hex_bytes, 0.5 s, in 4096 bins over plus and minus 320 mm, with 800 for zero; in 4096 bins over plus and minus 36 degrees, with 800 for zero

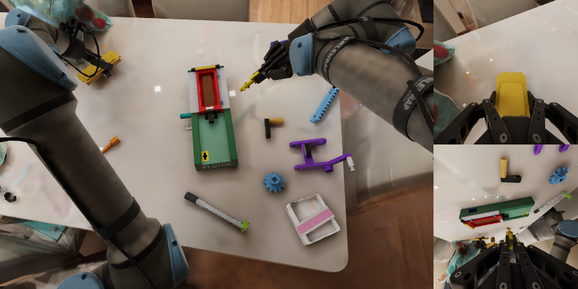R 66 552 488, -76 64 -16, 5 -18 -98, 11. L -482 717 744, 36 86 35, 75 -4 -66, 71. Camera 758, -7 88 46, 100 8 0

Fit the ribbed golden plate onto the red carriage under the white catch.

7F18699087A79A882AFFA8008017FB800800800A45
